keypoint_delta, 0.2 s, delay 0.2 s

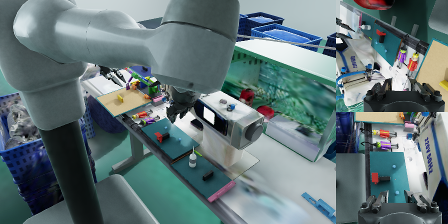R 32 560 746, -8 88 48, 83 -21 51, 37. L -207 555 1018, 69 64 -33, -56 77 32, 35. Camera 711, 0 58 82, 100 0 0

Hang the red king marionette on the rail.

R530506471505507486520511478 L542514471454530518468542495
